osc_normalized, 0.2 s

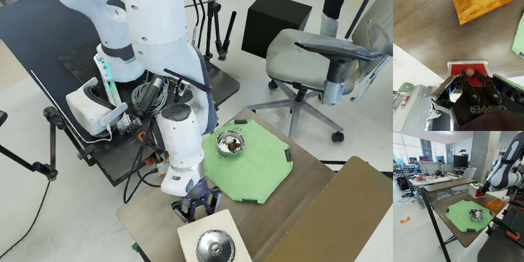R 612 -150 60, 46 -17 -87, 34 94 0, 42. Camera 760 -299 810, -43 37 -82, 65 76 0

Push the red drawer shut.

[-0.002, -0.005, 0.001, 0.000, 0.000, 0.000, 0.05]
